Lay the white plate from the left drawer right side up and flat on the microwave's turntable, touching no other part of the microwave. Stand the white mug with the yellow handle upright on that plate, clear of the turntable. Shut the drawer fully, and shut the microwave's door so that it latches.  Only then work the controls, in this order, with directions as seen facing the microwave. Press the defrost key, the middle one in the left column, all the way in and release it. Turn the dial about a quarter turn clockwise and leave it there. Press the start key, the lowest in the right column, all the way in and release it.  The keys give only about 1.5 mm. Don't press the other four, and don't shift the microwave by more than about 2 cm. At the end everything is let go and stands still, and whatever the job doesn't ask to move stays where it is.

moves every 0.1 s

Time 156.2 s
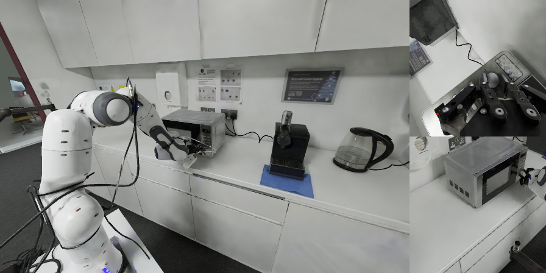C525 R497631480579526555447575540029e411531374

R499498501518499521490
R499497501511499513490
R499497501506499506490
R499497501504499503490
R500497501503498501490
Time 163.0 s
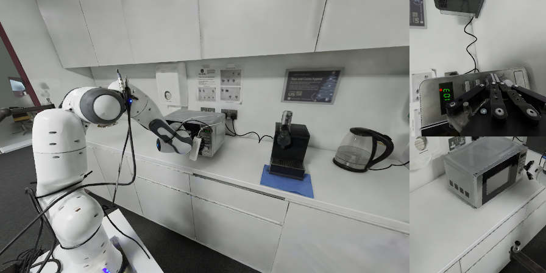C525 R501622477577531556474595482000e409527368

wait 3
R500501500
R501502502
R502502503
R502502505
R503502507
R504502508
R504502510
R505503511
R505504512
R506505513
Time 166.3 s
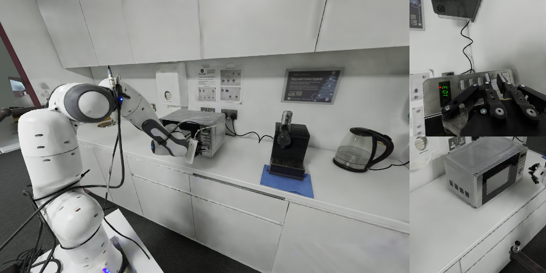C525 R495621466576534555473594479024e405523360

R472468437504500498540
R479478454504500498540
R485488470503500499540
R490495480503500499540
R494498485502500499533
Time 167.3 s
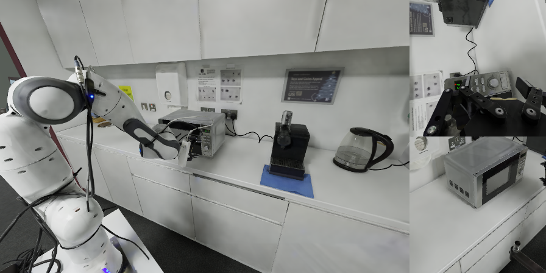C525 R488615452577531556474595483087e396518346

hold
R501501502
R501502502
R501502502
R501502502
R501502502
R501502502
R501502502
R501502502
R501502502
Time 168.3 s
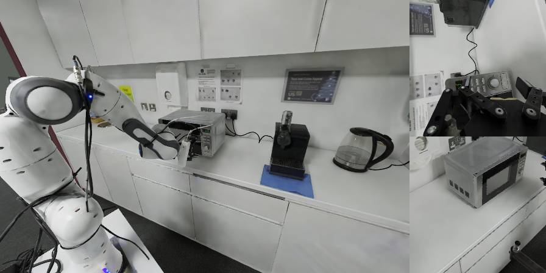C525 R488614451577531556475595483087e396518345

R501501503
R501500503
R501499503
R501499503
R501499502
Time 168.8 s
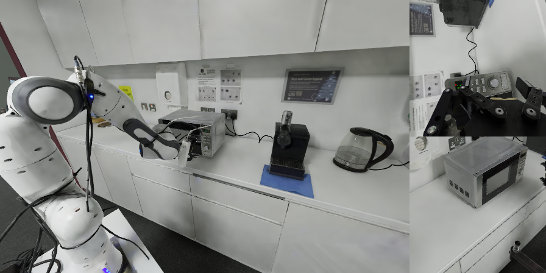C525 R489615452577531556475595483087e396518345

hold
hold
hold
hold
hold
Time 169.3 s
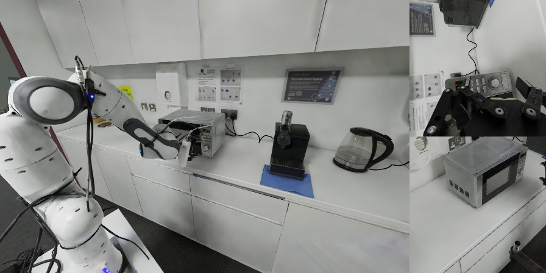C525 R489614452577530556475595483087e396518346

hold
hold
hold
hold
hold
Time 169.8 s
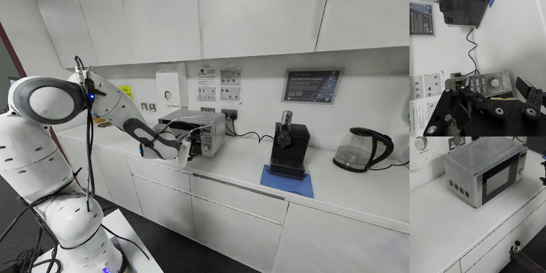C525 R489614452577530556475595483087e396518346

hold
hold
hold
hold
hold
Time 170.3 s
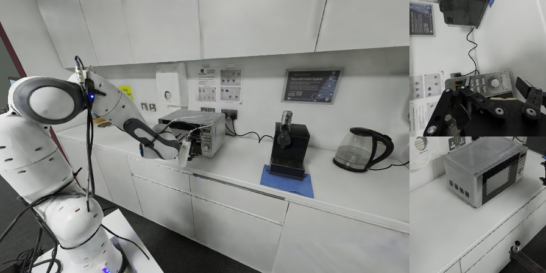C525 R489614452577530556475595483087e396518346

done
